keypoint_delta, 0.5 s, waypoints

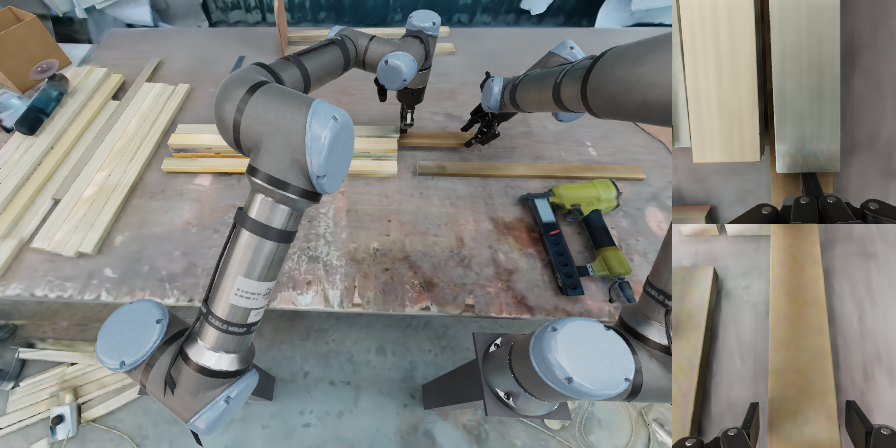R 376 720 748, -52 86 4, 6 0 100, 63. L 184 697 762, 0 100 0, 6 0 100, 1. Camera 757, -3 85 52, 100 3 0

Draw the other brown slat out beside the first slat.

R498501500502501541497501459 L500500500500501496500501505
